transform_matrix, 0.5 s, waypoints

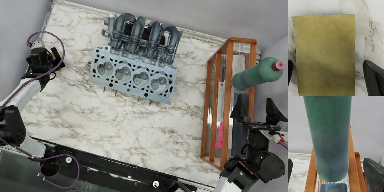R 413 -413 410, 98 15 13, 15 -99 -2, 87. L 432 441 33, 54 42 -73, 60 -80 -1, 87. Camera 249 -94 1072, 13 4 -99, 25 -97 0
right matrix: -0.130 0.153 0.980 0.413 -0.042 -0.988 0.148 -0.413 0.991 -0.022 0.135 0.410; gripper: 0.087
left matrix: 0.587 0.600 0.543 0.432 0.431 -0.800 0.418 0.441 0.686 -0.012 -0.728 0.033; gripper: 0.087

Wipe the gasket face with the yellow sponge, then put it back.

left matrix: 0.585 0.601 0.544 0.428 0.431 -0.799 0.420 0.438 0.687 -0.011 -0.727 0.046; gripper: 0.052
